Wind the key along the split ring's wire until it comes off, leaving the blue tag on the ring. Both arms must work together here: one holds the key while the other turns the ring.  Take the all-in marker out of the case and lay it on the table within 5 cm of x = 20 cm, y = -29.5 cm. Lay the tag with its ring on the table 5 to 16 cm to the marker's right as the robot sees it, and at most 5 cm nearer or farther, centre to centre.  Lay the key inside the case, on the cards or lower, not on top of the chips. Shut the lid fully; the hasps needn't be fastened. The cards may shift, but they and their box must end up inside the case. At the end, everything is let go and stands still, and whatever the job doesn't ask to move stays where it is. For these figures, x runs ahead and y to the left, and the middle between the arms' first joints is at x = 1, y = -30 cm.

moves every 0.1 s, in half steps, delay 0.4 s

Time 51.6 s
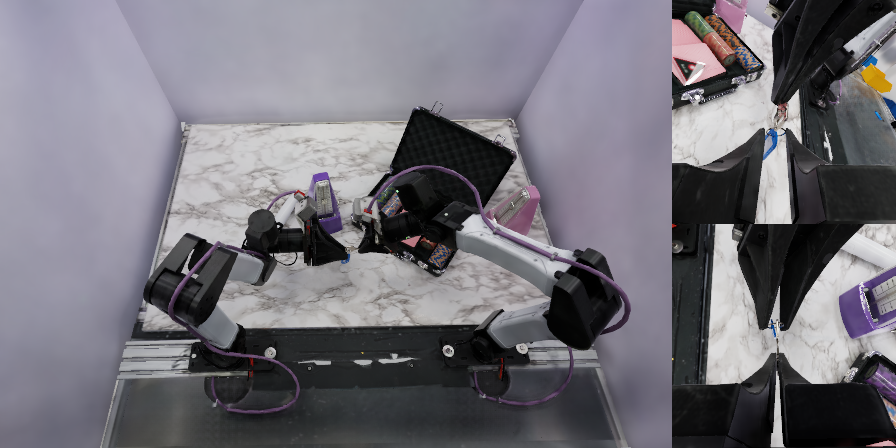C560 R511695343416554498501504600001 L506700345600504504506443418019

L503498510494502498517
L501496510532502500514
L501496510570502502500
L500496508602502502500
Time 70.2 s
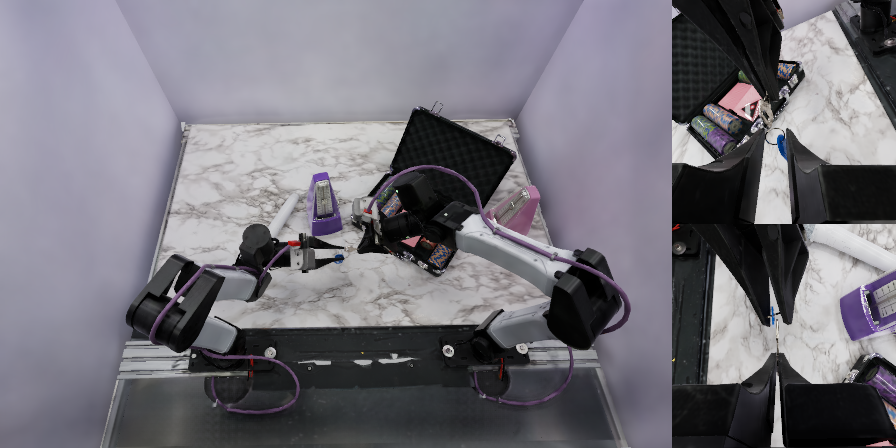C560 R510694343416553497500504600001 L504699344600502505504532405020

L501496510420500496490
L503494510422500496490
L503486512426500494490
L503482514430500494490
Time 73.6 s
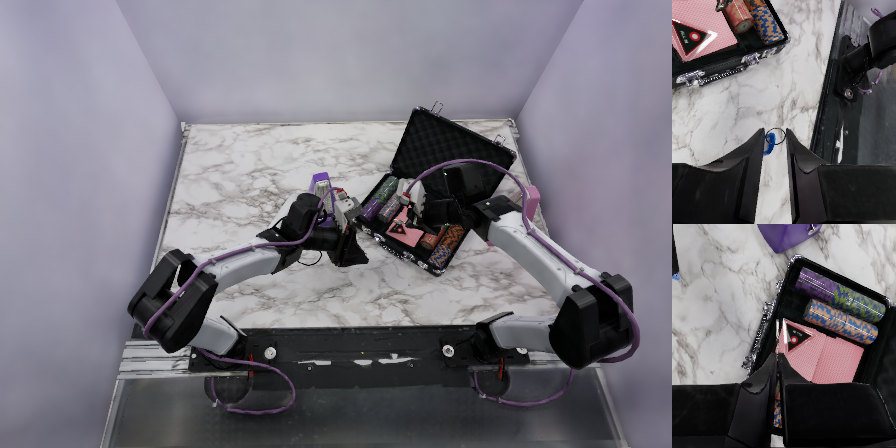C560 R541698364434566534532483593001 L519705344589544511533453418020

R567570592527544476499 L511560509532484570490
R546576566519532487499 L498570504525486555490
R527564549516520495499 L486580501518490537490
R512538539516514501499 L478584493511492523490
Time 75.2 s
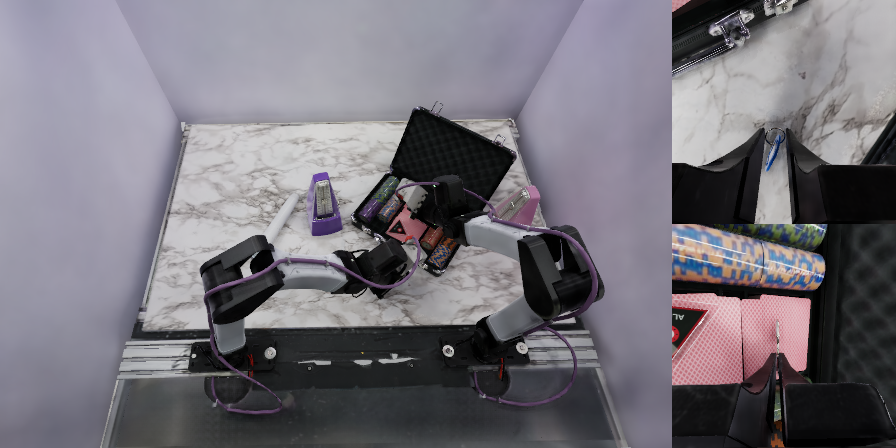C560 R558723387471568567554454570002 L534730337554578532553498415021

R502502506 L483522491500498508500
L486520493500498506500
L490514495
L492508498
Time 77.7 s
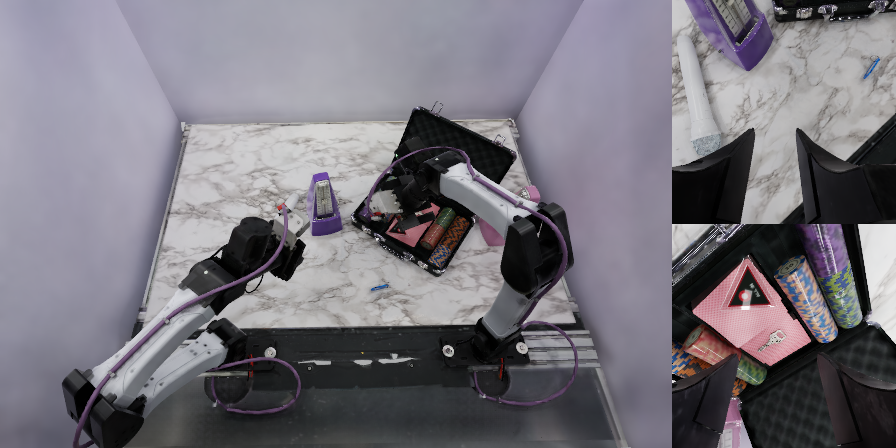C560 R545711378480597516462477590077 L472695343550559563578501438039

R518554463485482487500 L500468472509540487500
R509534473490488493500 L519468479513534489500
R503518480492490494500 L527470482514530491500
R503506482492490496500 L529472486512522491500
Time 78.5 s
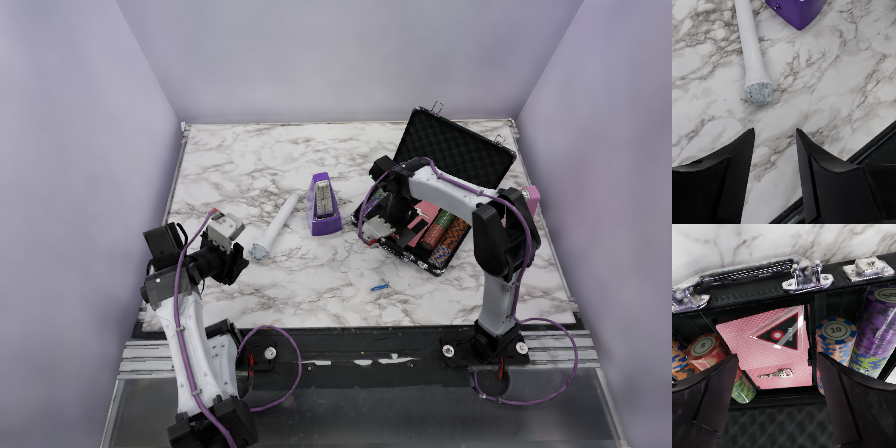C560 R543723371498600498434500575077 L444697341548559565581499442039

R503504480492494496500 L514482495504506494500
R505502482494496496500 L510490495502504496500
R505502488494498498500 L504498498
R504502492
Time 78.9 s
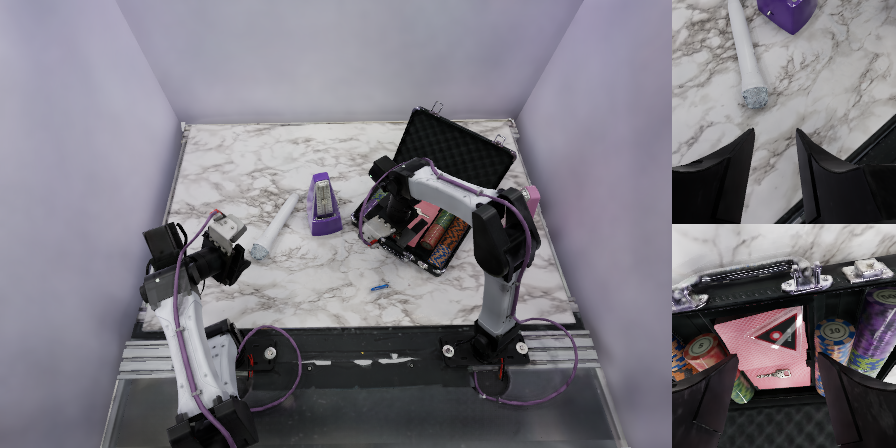C560 R543723371498600498433500574077 L446695340551557565579500438039

hold
hold
hold
hold
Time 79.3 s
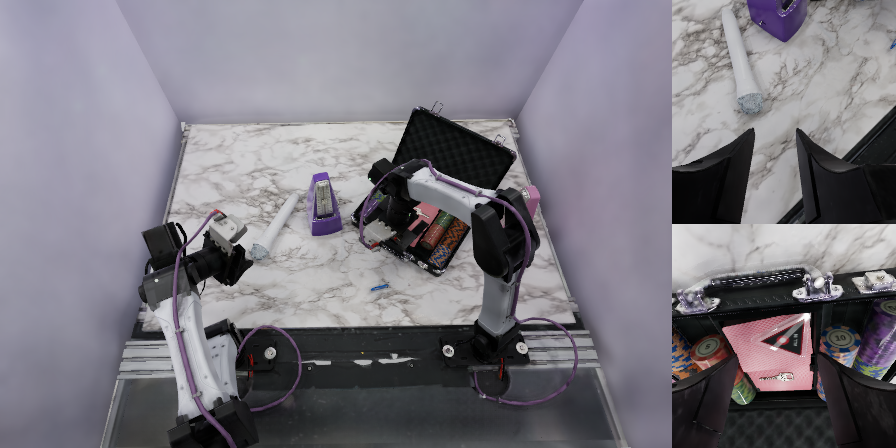C560 R544723369500600495431503572077 L448693339554555564577499436039

R498504504
R496510506
R496512508
R494516508
R494514508
R494516508
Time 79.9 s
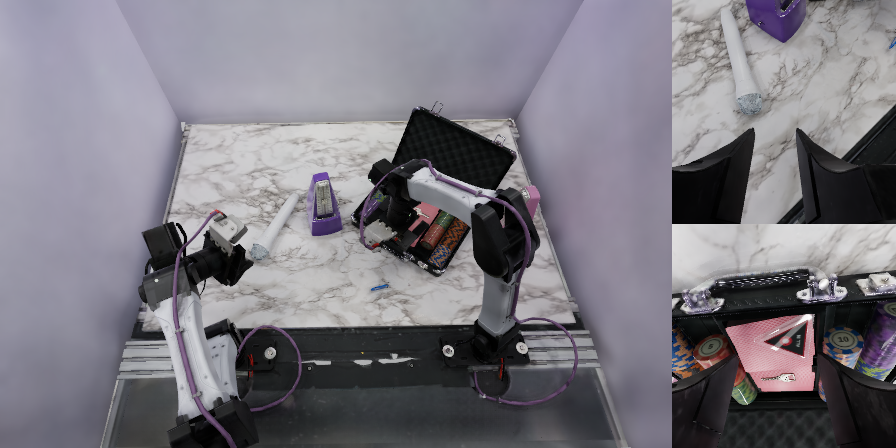C560 R544724369500600494431504572077 L448693339555555564576499435039

R495518510
R493520510
R493520510504502504500
R493520510504502504500
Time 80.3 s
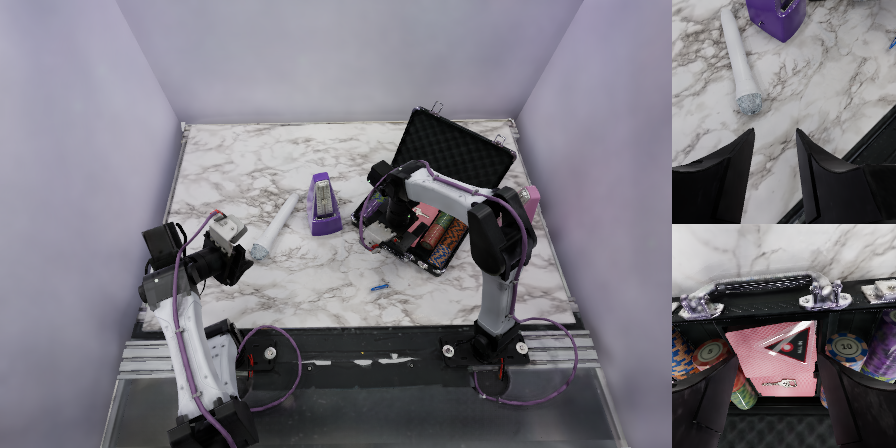C560 R544725368501600493431506572077 L448693339555555564576499436039

R493518510504502504500
R493518510506502504500
R493520510506502504500
R500500500500500500500
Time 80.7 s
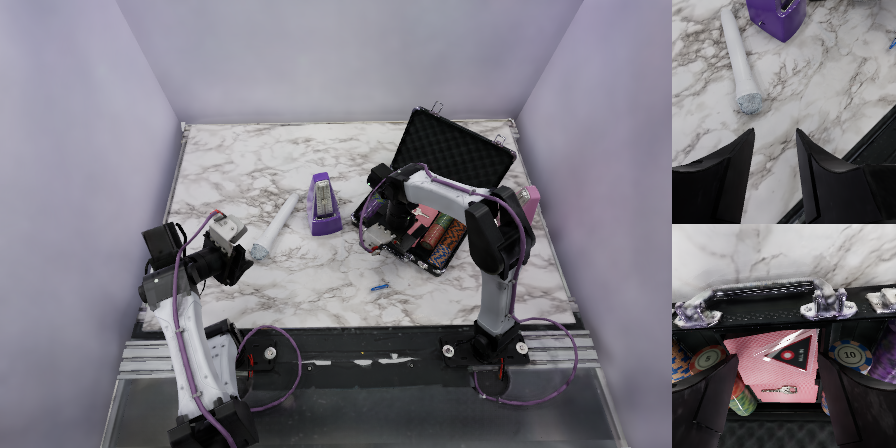C560 R544728368501600492431507572077 L448693339554555564576499436039

hold
R500498500
R496496504
R496494504
R496492504
R496492504
R496492504
R496492504
R498492504
R498494504502500502492
R498494504502500502492
R498494504502500502488
R498496504502500502493
R498496504502500502491
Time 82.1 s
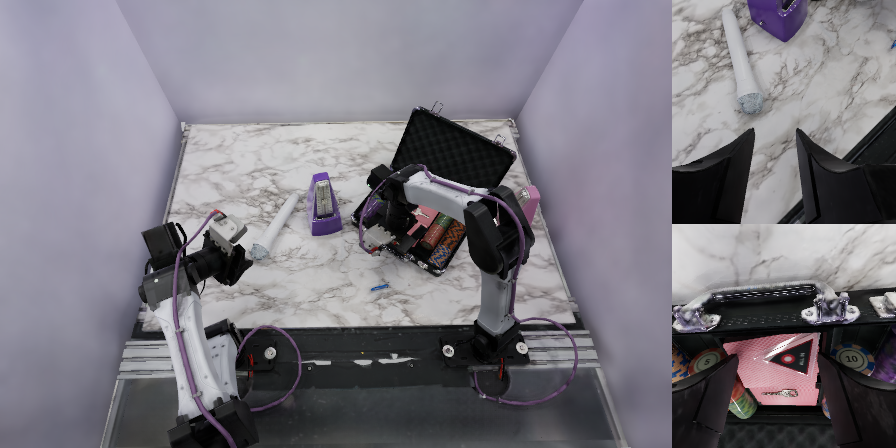C560 R544729368502600492431507572076 L447693340554555564577499436039

R498496504502500502495
R498496504502500502482
R498496504502500502485
R498496504502500502486
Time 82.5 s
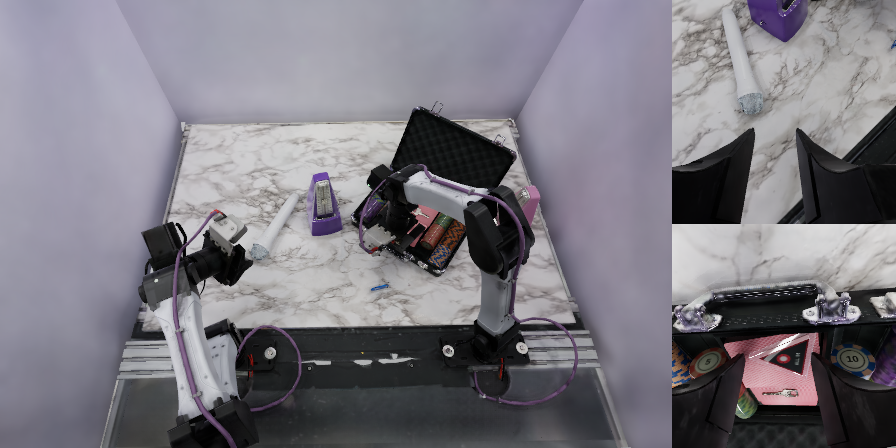C560 R544729368502600492431507572063 L447693340554555564577499436039

R498496504502500502486
R498496504502500502486
R498496502
R496496502
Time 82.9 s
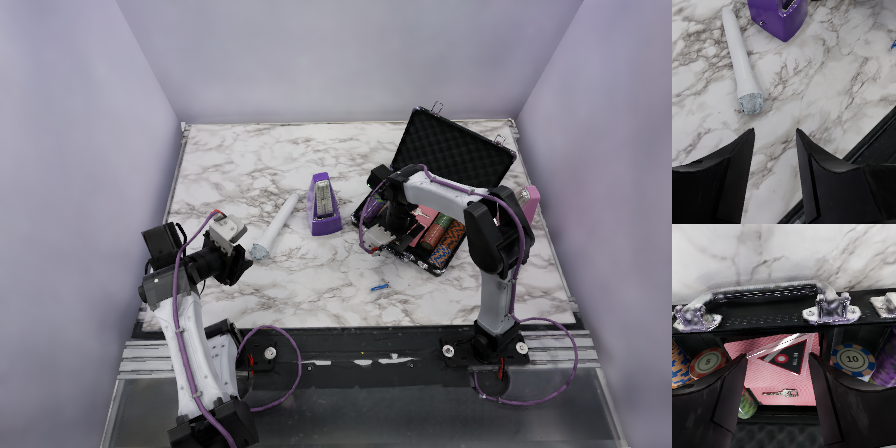C560 R544729368502600492431507572059 L447693340554555564577499436039

R496496502
R498496502
R498498502
R498498502
R498498502
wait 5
R502486500
R502472500
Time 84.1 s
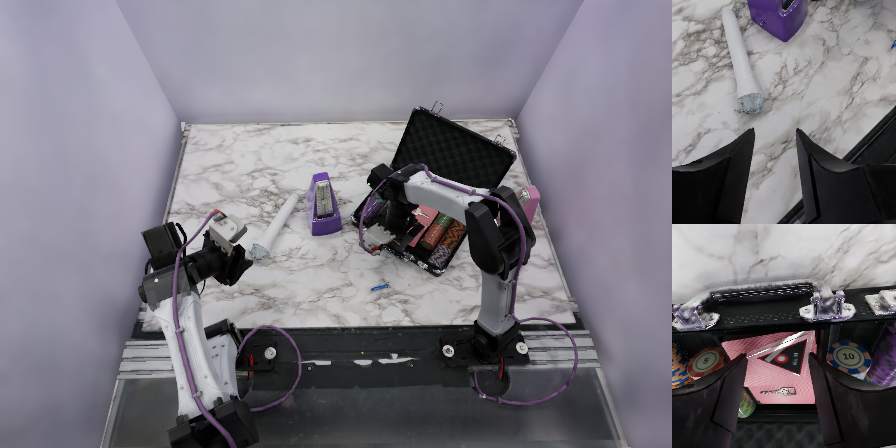C560 R544728368501600493431506572059 L447693340554555564577499436039

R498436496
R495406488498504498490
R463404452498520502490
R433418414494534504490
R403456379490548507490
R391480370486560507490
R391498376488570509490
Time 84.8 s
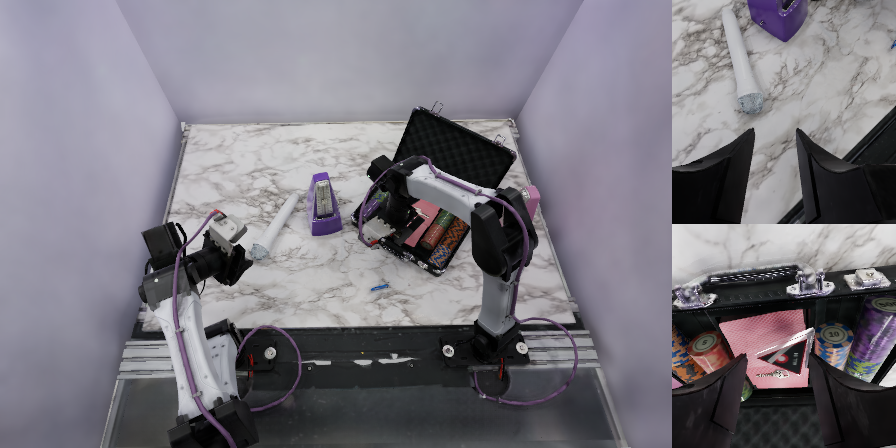C560 R542720370498600496431502572059 L447693340554555564577499436039

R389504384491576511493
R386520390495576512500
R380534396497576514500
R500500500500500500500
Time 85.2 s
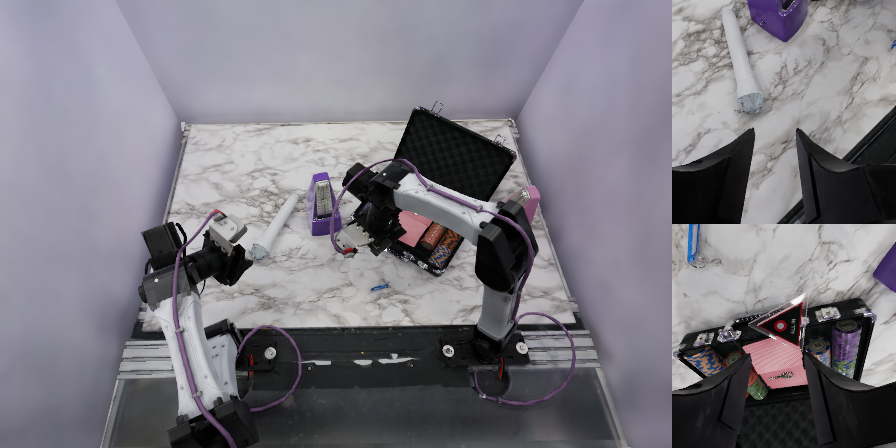C560 R526711355493600496442499581048 L447693340554555564577499436039

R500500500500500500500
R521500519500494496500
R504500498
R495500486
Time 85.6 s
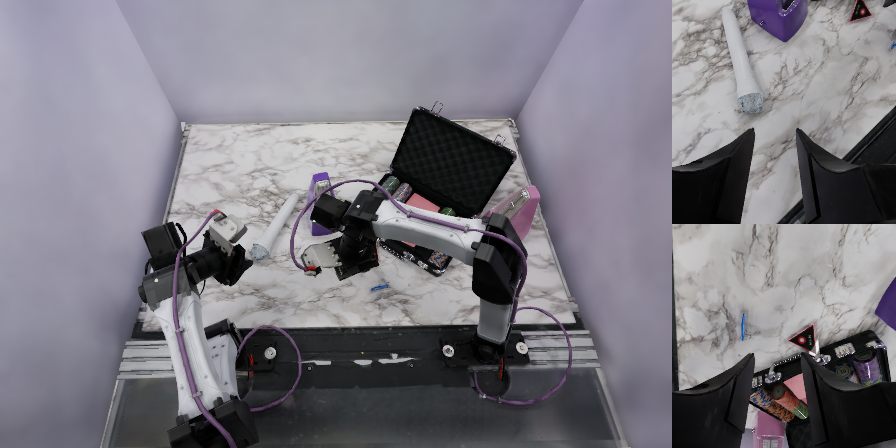C560 R509711337487599497464498593045 L447693340554555564577499436039

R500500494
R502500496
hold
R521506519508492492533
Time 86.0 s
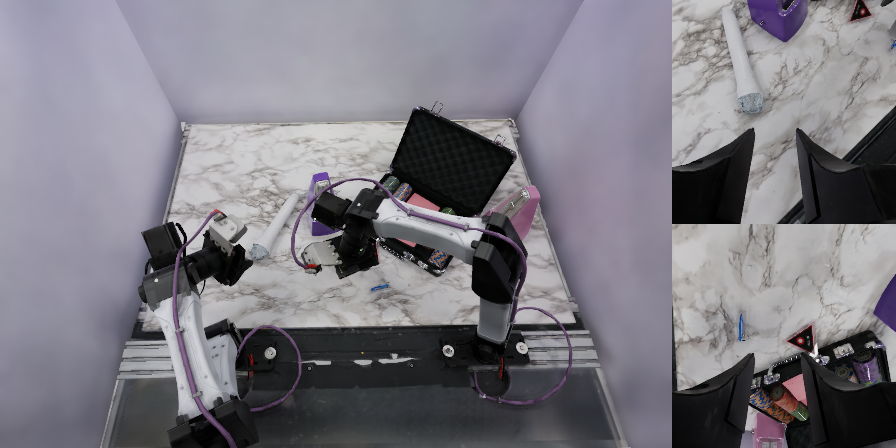C560 R511711340487599496463498593045 L447693340554555564577499436039

R538512542513480483533
R555520561519472477523
R568528570521468473500
R561528557515476475500
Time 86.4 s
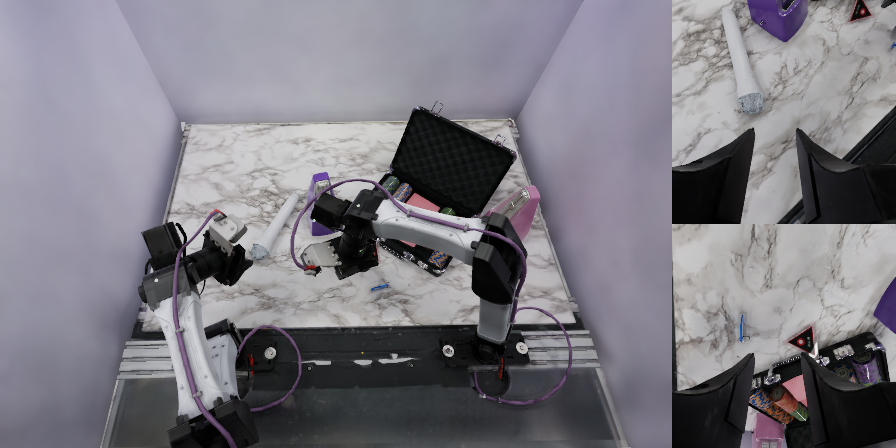C560 R511711339487599496463498593049 L447693340554555564577499436039

R549536547513480479500
R534540538511482485500
R532548534511484485500
R526542533509488489500
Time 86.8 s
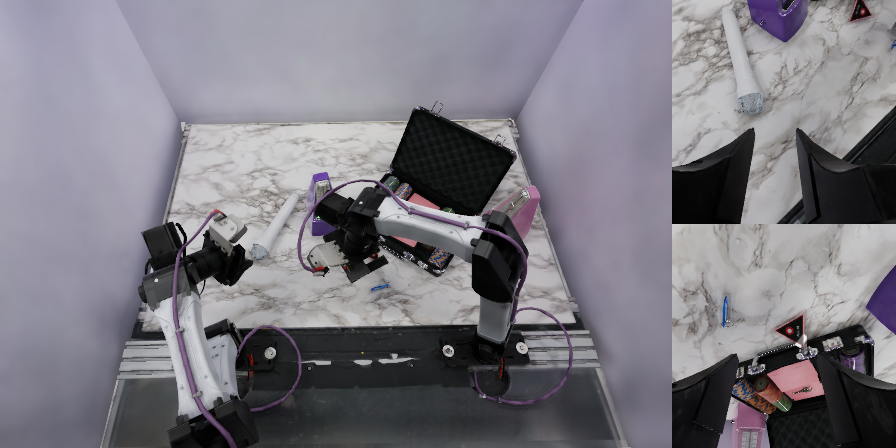C560 R516713345493600502452495588077 L447693340554555564577499436039

R516538529510492493500
R509536524506496496500
R509538518504498496500
R509536516504500496500
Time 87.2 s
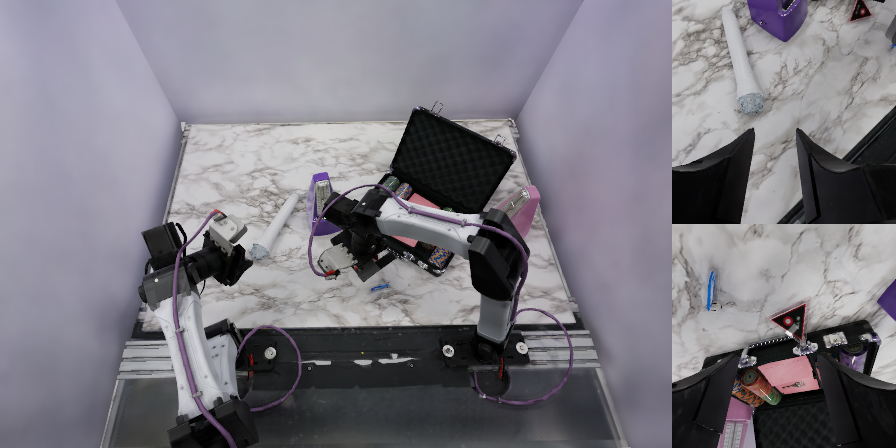C560 R521717348499600504445496583077 L447693340554555564577499436039

R511536513504502494500
R513538513502502494500
R511538513502502494500
R513540511502502492500
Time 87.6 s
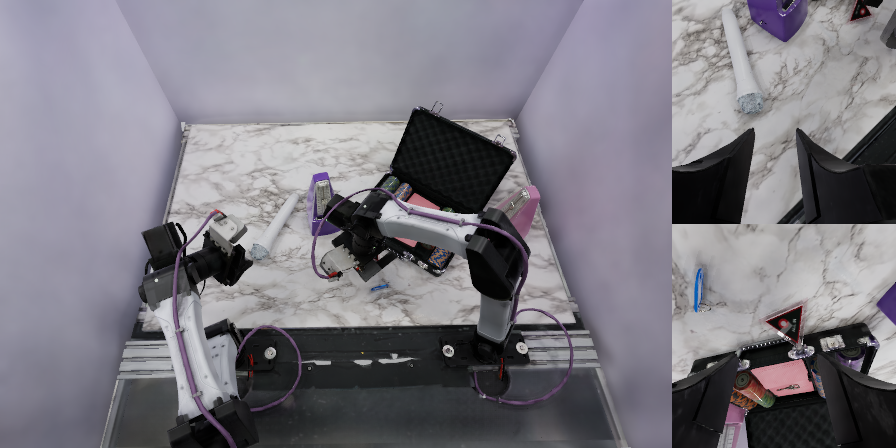C560 R521720350499600507442494581077 L447693340554555564577499436039

R513536509500502492500
R515534509500502492500
R515532509500502492500
R515532509499502490500
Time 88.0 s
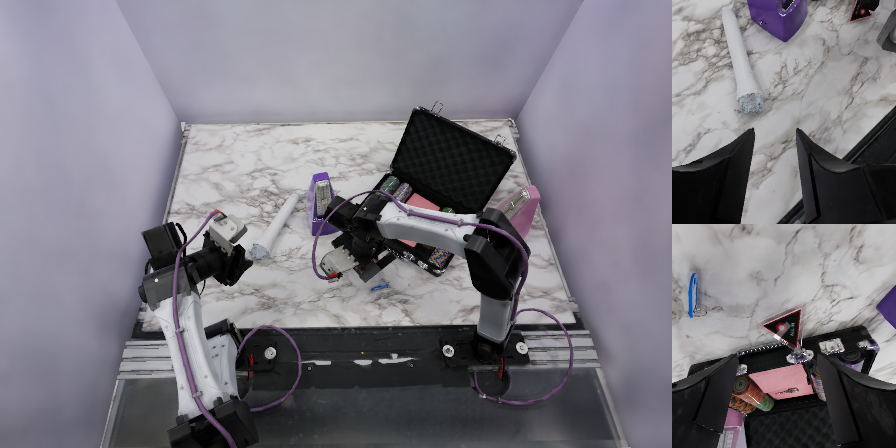C560 R521721350498600508442492581077 L447693340554555564577499436039

R517532509499502490500
R517530509499502490500
R514528507500502492500
R510518505500500494500
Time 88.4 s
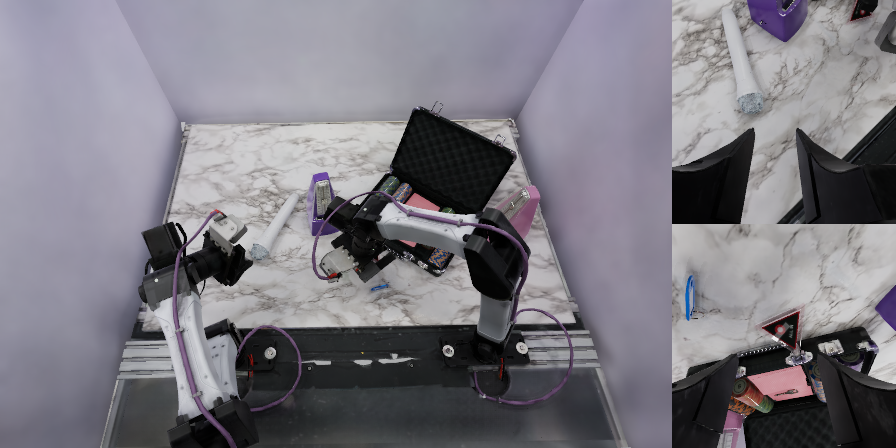C560 R521722350497600508442492581077 L447693340554555564577499436039

R504506502
hold
hold
hold
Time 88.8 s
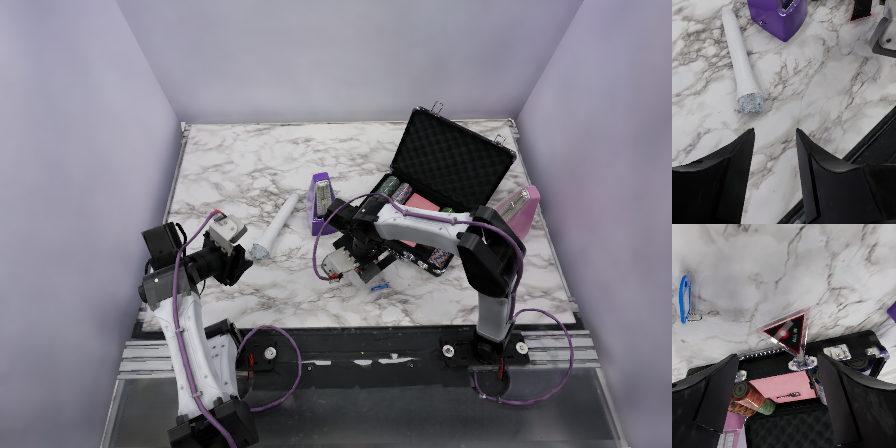C560 R523725351501600508443494582077 L447693340554555564577499436039

hold
R498504502
R496508506
R497512510
R496512508
R496512508
R496512504
R496514504
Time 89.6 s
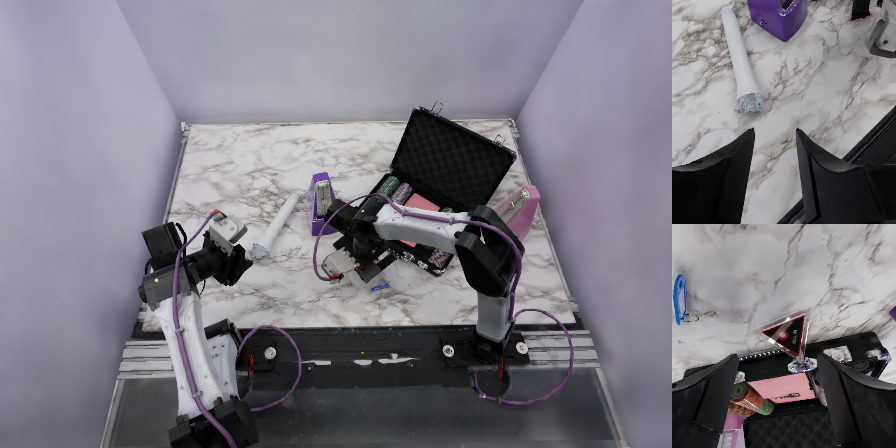C560 R523726352502600508442494581077 L447693340554555564577499436039

R498520502
R500522502
R500522500
R500520502
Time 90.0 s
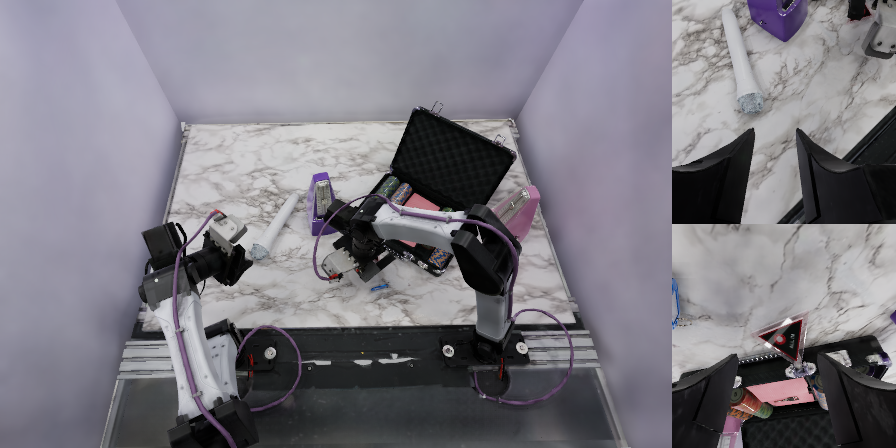C560 R523728353502600508442494581077 L447693340554555564577499436039

R498520502
R498518502
R498518502
R498518502
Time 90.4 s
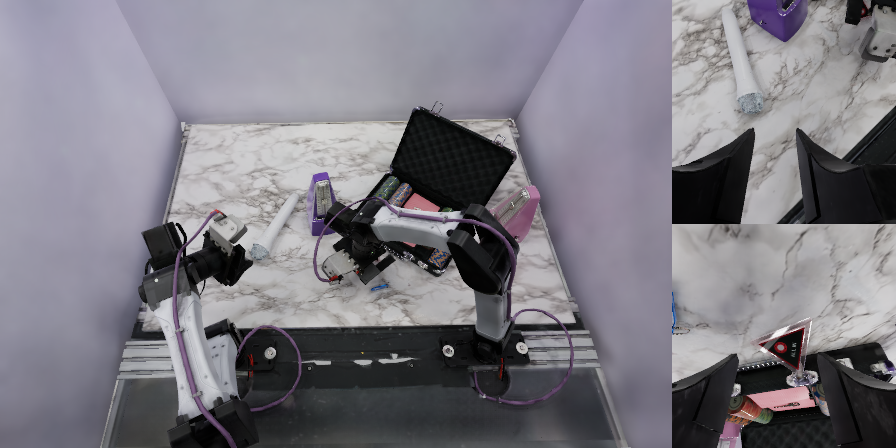C560 R523731353502600508442495581077 L447693340554555564577499436039

R498518502
R500520502
R500520500
R500520502
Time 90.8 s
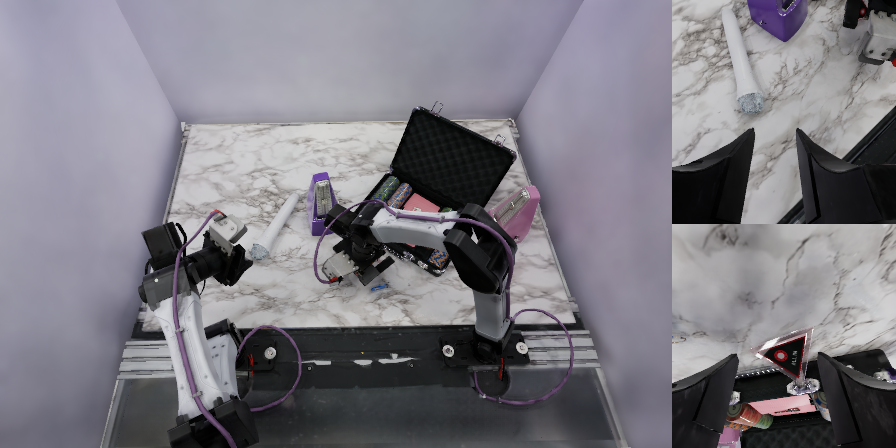C560 R523733353502600508442494581077 L447693340554555564577499436039

R500520502
R498522502
R500500500
hold
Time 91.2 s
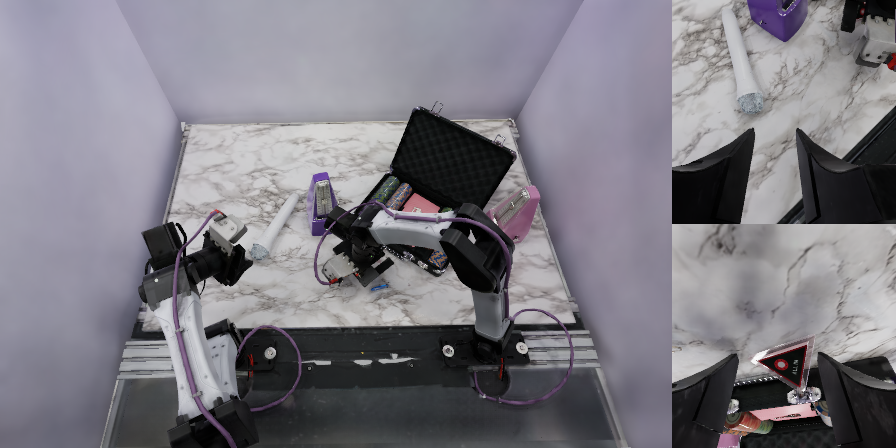C560 R523735353502600508442494581077 L447693340554555564577499436039

R500498500
R500498500
R500496498
R498494498
R498492498
R498490498
R498488498
R498488498
R500484500
R500480500
R502480504
R504480508
R504482508500500502493
R504486508500500502493
R500488504500500502493
R500490502
R498490500
R500488500
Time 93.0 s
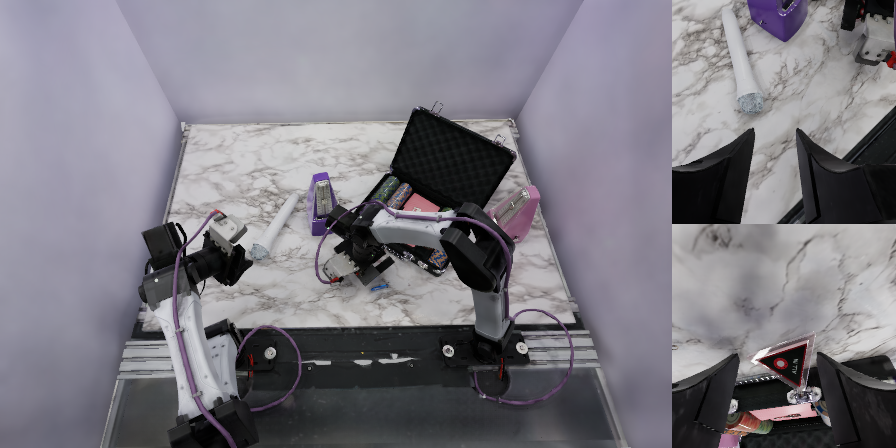C560 R523735354502600508442494581073 L447693340554555564577499436039

R500490500
R502490500
R502490498
R500490500
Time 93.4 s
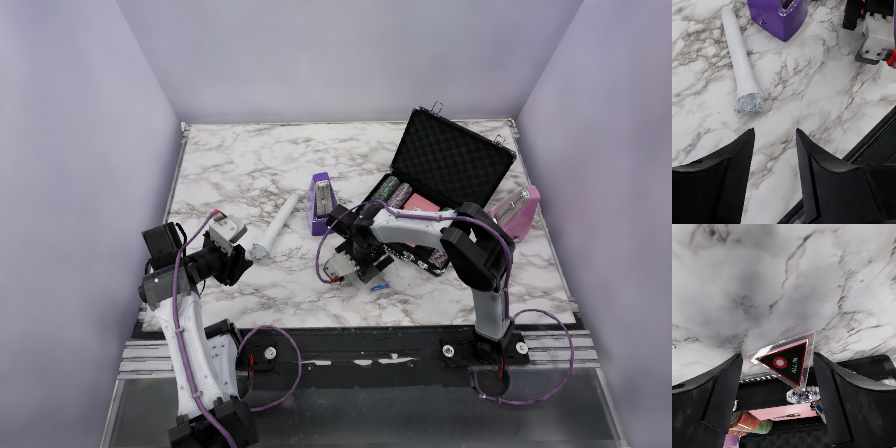C560 R524735354502600508442495581069 L447693340554555564577499436039

R498490500
R498490500
R498490500
R498490500
R496490502
R496492502
R496496502
R496498502
R496498502
R496498502
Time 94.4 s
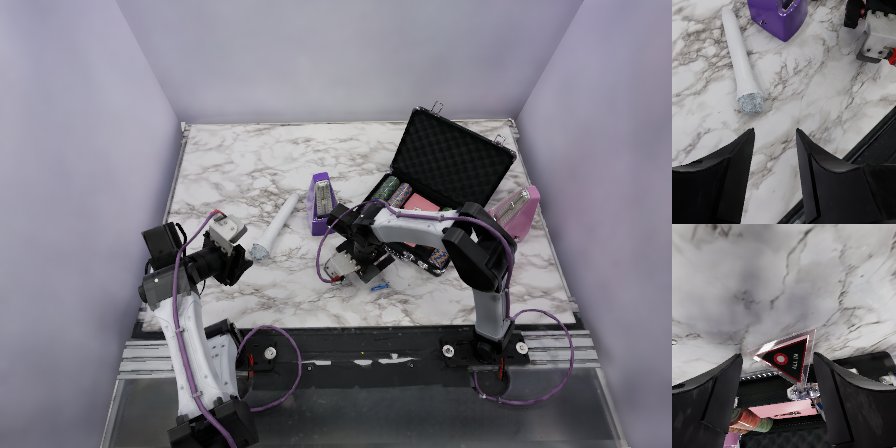C560 R524735354502600508442494581069 L447693340554555564577499436039

R496498502
R496498502
hold
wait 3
R500504500
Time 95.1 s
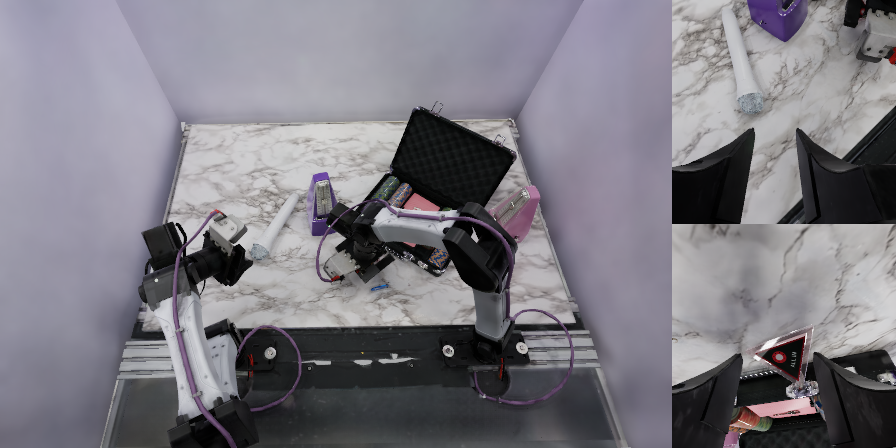C560 R524734354501600508442494581069 L447693340554555564577499436039

R498506502
R498510502
R498512502
R500516502
R502518502
R502522502
R502524502
R502526502
R502530502
R504532500
R506536500
R506536500
R506536498
R506536498
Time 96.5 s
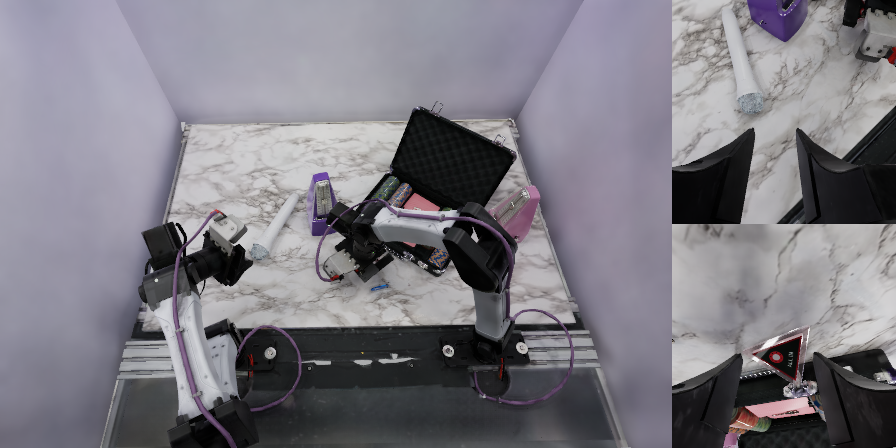C560 R523734355500600509442493581069 L447693340554555564577499436039

R508536498
R508536498
R508536498
R500500500500500500500
R500500500
R500496498
R500494498
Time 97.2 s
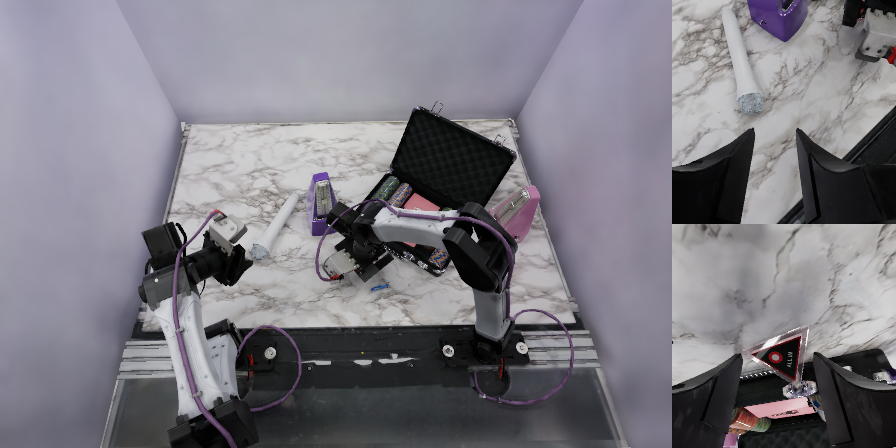C560 R523734355500600509442493581069 L447693340554555564577499436039

R500492498
R500490498
R500488498
R500486496
R500484496
R498482496
R498480496
R498478496
R498480494
R496478494
R494478492
R492478492
R490478493
R488480493
R486480493
R487480491
R489482491
R491482490
R494484492
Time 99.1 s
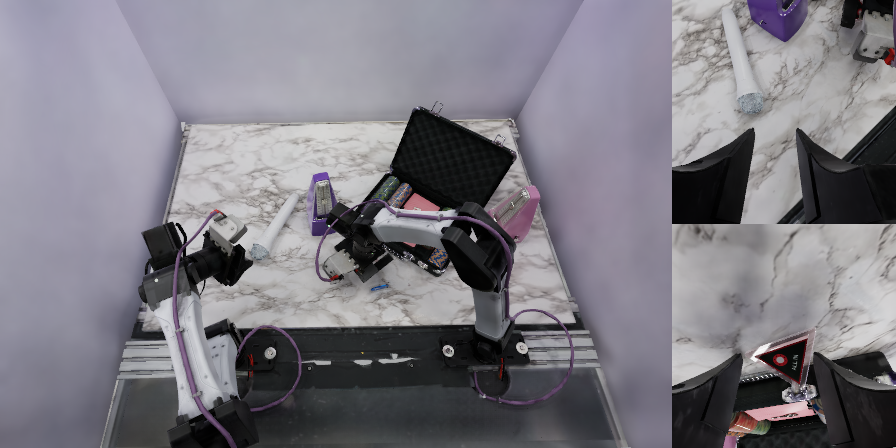C560 R523735355500600510442492581069 L447693340554555564577499436039

R494484492
R494486492
R498490494
R502494496
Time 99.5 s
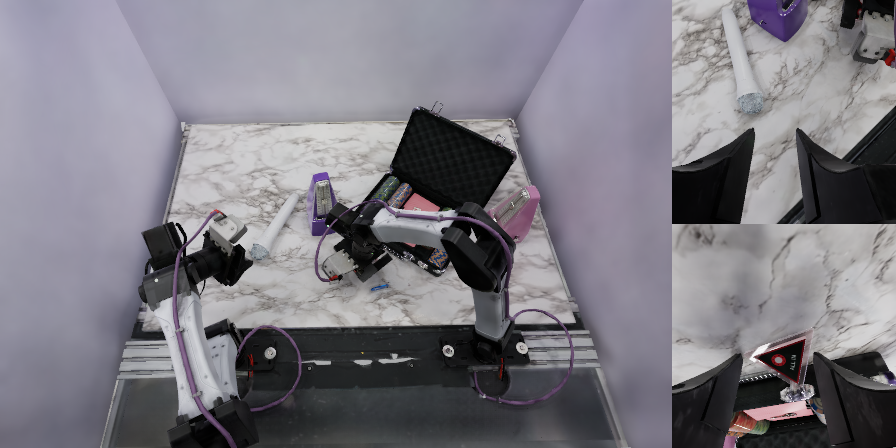C560 R522735355500600510442492581069 L447693340554555564577499436039

R504496498
hold
hold
hold
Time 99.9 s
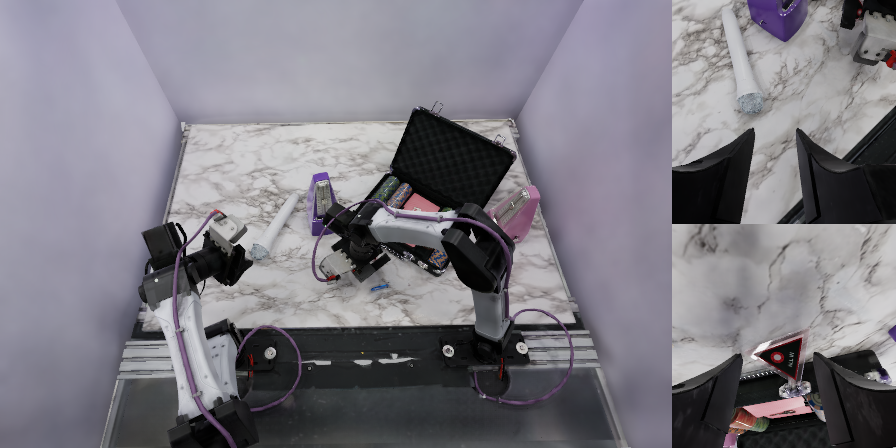C560 R521733354500600510443492581069 L447693340554555564577499436039

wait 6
R500502502
R500506500
R500510500
R500514498
R500516498
R500520498
R500520498
R502522498
R502522498
R502522496
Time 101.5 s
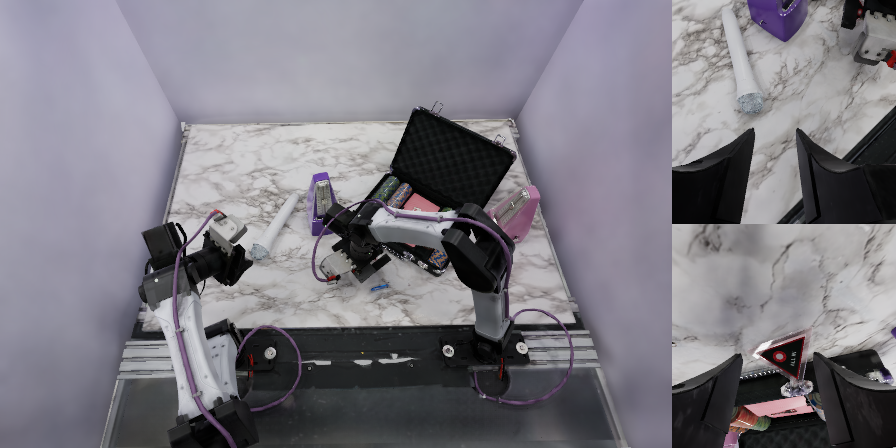C560 R521733354500600509443492582069 L447693340554555564577499436039

R502520496
R504520496
R504520496
R504520496
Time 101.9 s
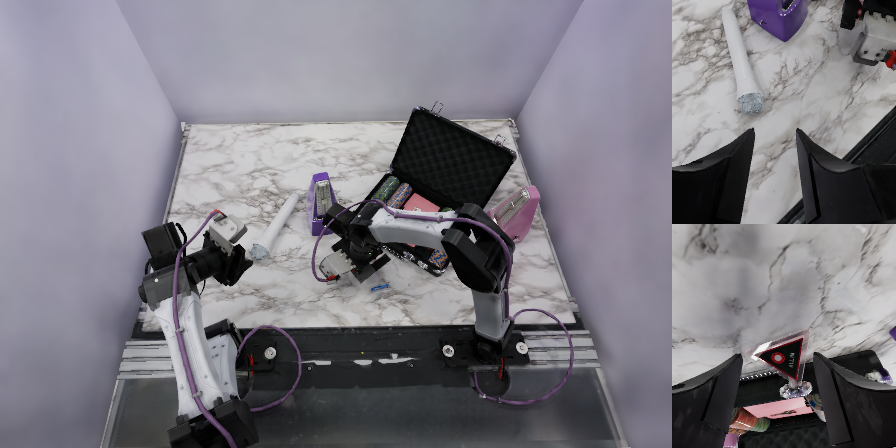C560 R521733354499600510443492582069 L447693340554555564577499436039

R502518496
R502514498
R500512498
R502510498
R502506498
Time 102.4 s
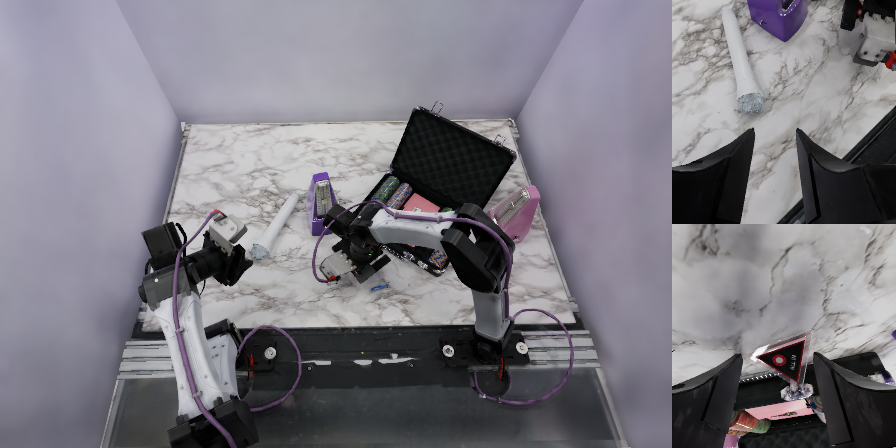C560 R521734354499600510443492582069 L447693340554555564577499436039

R502506498
R502506498
R502506498
R502506498500500498491
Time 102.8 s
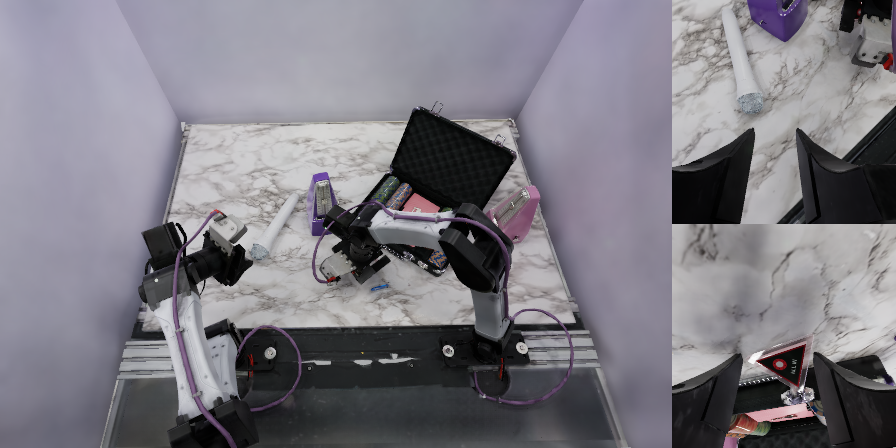C560 R521735354500600510443492582069 L447693340554555564577499436039

R502506498500500498491
R500506500500500498478
R498504502500500500484
R498504502500500500485
R498504502500500500486
R498504502500500500486
R498504502
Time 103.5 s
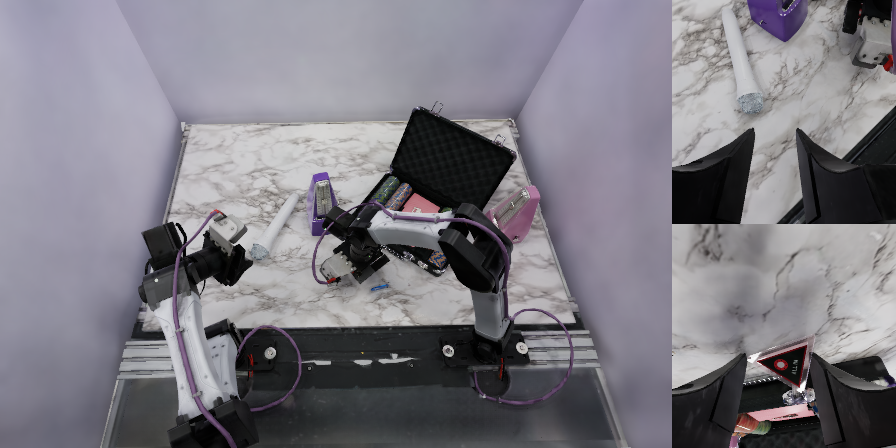C560 R521735354501600510442492581060 L447693340554555564577499436039

R498504502
R498504502
R498504502
R498504502
R498504502
R498504502
R498504502
R498496500
R498488500
R494476494
R489466489
R476454471490504509490
R462444458483508519490
R451440449477510527490
R447438441474512534490
R442438435472512536490
R438438433472512540490
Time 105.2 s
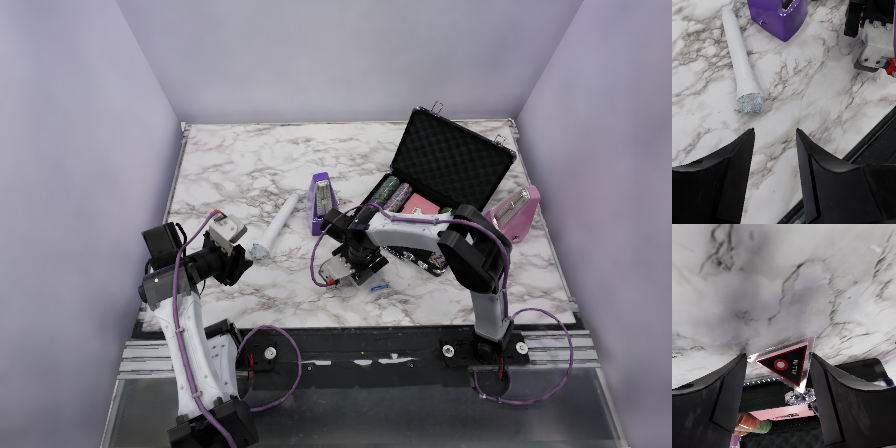C560 R520735351501600508442494581060 L447693340554555564577499436039

R436444433472514540490
R438452437474512539490
R451458451478510533490
R460472460484508529490
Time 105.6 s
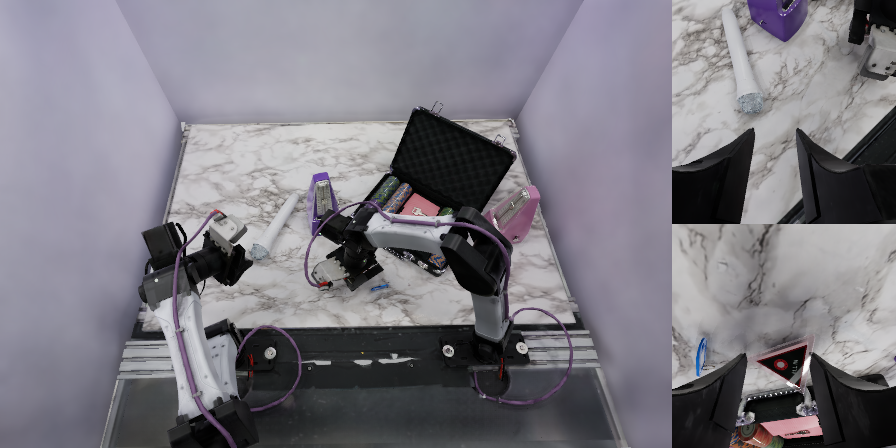C560 R515733344492600496447499585060 L447693340554555564577499436039

R466480472487506525490
R469484478491504523490
R467482482493504522490
R467478488495502520490
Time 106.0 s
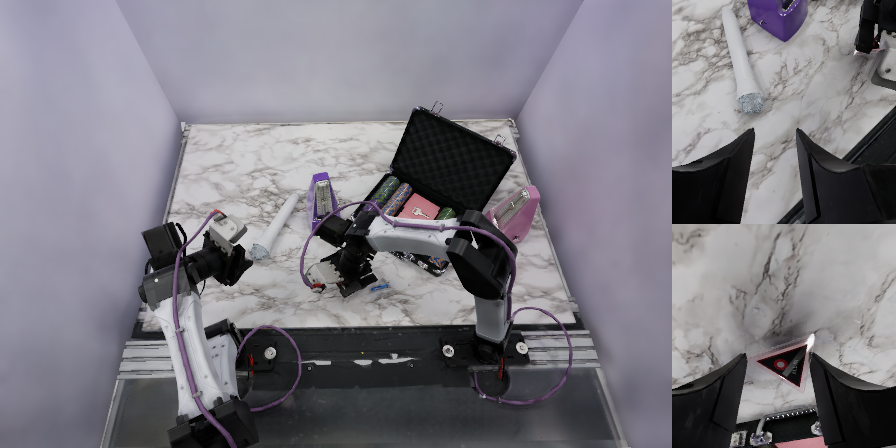C560 R509731336481597486452503587060 L447693340554555564577499436040

R471480490497502518490
R475486491497500516490
R479490491497500514490
R479492491497498514490
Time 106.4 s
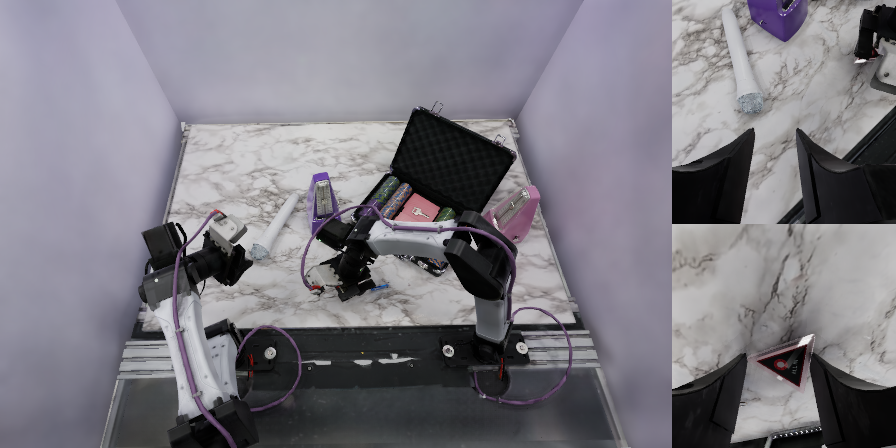C560 R508733333476596482454505589060 L447693340554555564577499436040

R479494491497498514490
R481496491497498512490
R481496491497498512490
R481496489495498512515
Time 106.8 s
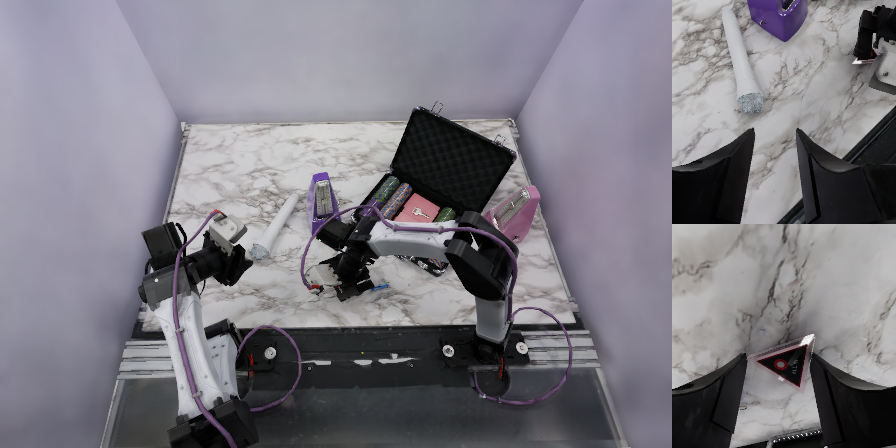C560 R507733333474595483455504589060 L447693340554555564577499436040

R483496489495496510515
R483496489495496510513
R487496491496498508500
R489496491496498508500
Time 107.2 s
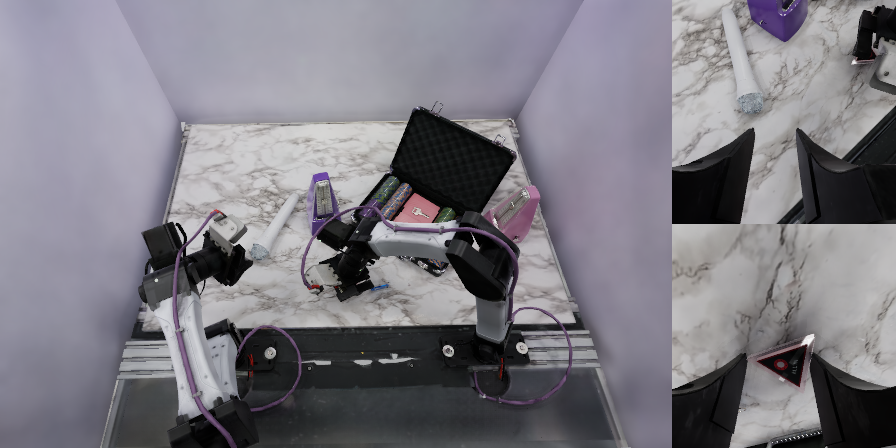C560 R506733333473595483455503589060 L447693340554555564577499436040

R489496491496498508500
R489496491496498506500
R489496491496498506500
R489496491496498506500
